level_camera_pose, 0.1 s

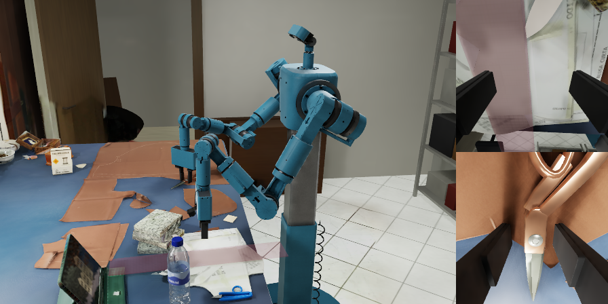R -202 843 1927, 0 100 -1, 82 -1 -57, 40. L -85 777 1338, -1 100 -4, -13 4 99, 72. Camera 858, 0 34 94, 100 0 0
R449711732500600499582499443040 L479694585499600496487504599072

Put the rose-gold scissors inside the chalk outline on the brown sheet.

R450711732500600499582499443040
